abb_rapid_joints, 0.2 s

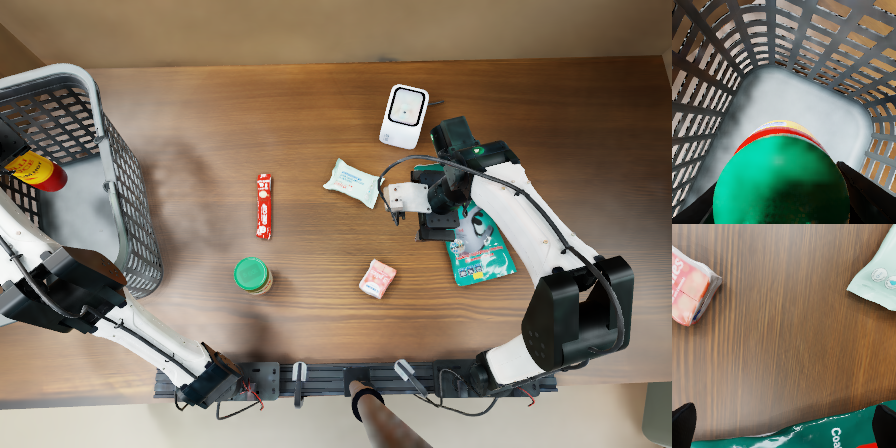R joints 14 99 74 -61 -15 -79, 307 -127 122, 1 27 -96, 100 7 2, 93. L joints 42 126 140 -77 0 -3, 377 594 269, 36 31 -88, 69 -72 3, 46. Camera 37 37 912, 31 0 -95, -1 -100 0
T_ROB_R: MoveAbsJ [14.1,99.0,73.8,-60.5,-15.3,-79.3], vmax, fine, tool0;
T_ROB_R: g_MoveTo 93.3;
T_ROB_L: MoveAbsJ [42.2,125.7,140.5,-77.0,0.0,-2.7], vmax, fine, tool0;
T_ROB_L: g_MoveTo 45.9;

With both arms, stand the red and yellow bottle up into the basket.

T_ROB_R: MoveAbsJ [14.6,101.7,74.9,-61.9,-11.5,-82.9], vmax, fine, tool0;
T_ROB_R: g_MoveTo 94.4;
T_ROB_L: MoveAbsJ [43.0,126.4,130.2,-68.6,-1.1,-3.6], vmax, fine, tool0;
T_ROB_L: g_MoveTo 35.8;
